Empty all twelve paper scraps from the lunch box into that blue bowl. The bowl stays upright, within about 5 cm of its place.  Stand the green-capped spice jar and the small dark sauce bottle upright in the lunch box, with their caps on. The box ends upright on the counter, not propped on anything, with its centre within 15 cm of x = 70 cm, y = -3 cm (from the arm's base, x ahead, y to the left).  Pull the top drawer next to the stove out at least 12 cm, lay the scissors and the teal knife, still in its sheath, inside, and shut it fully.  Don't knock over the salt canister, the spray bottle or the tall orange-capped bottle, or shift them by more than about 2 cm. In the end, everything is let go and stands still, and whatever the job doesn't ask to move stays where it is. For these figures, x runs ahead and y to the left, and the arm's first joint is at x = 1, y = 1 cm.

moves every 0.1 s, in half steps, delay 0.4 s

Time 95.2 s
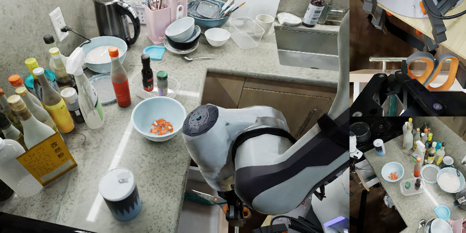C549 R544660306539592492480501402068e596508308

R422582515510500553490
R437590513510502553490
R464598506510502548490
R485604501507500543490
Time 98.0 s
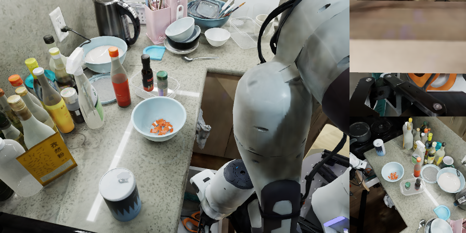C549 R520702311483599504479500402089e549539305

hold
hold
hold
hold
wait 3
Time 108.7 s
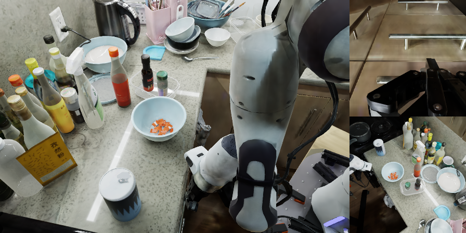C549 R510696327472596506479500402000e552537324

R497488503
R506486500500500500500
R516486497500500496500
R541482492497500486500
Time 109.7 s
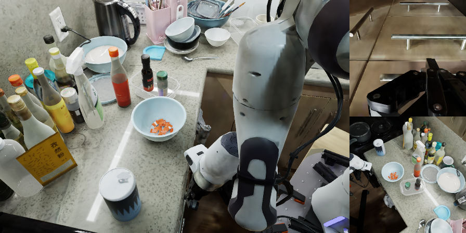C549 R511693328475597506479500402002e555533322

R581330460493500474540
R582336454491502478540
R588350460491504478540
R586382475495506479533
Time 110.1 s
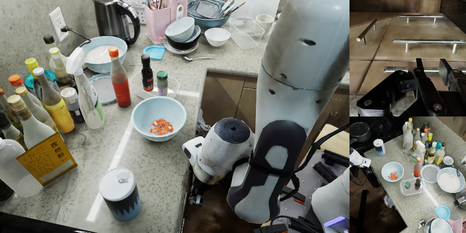C549 R515681326485599504480501402034e570521316

R579408483497504480525
R569444492500504483517
R561470497502504484508
R555496502504504484500
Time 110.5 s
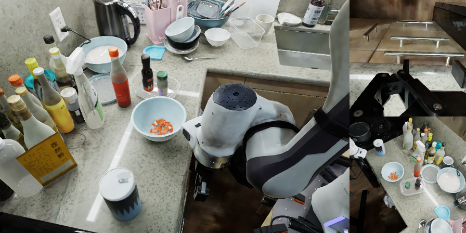C549 R518656321492600501481499402068e600508312

R552512505504504484500
R549522506506504485500
R547524507506504485500
R547524507506504485500
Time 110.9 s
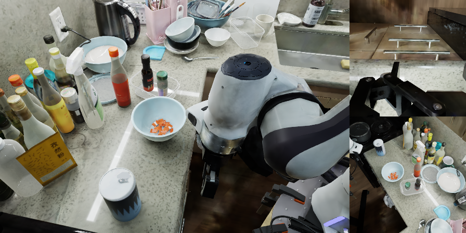C549 R521643318494600498481497402089e618506314

R544522508505504487500
R536518507504504489500
R523512507503502493500
R511504506
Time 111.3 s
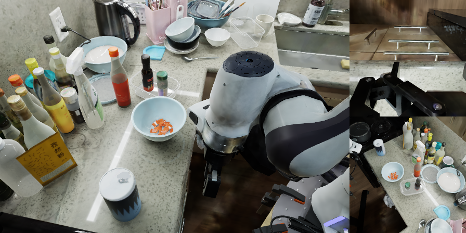C549 R522642318495600498481497402089e619506314

R502500505
R500498504
R498498506
R499498504
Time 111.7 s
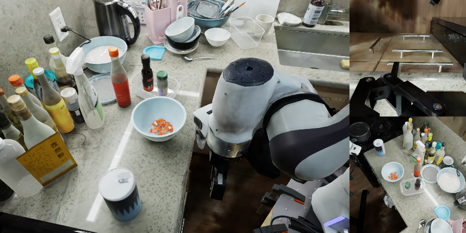C549 R527645318500600500480500402089e619506314

hold
hold
hold
hold
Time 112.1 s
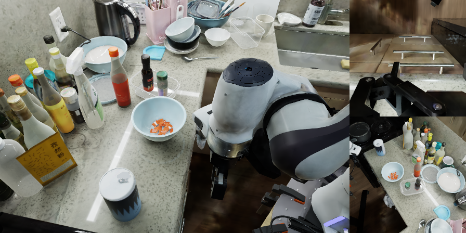C549 R527645319501600500479500402089e619506314

hold
hold
hold
hold
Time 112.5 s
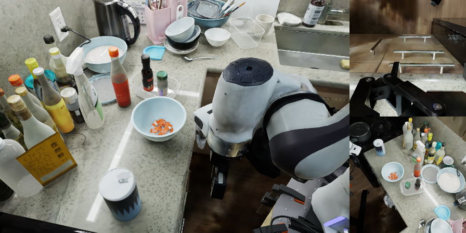C549 R527645319500600500479500402089e620506314

hold
hold
hold
hold
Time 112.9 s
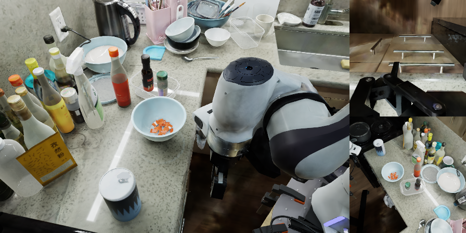C549 R527645319500600500479500402089e620506314

hold
hold
hold
hold
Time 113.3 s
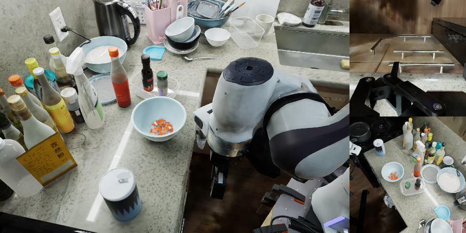C549 R527645319500600500479500402089e620506314

done
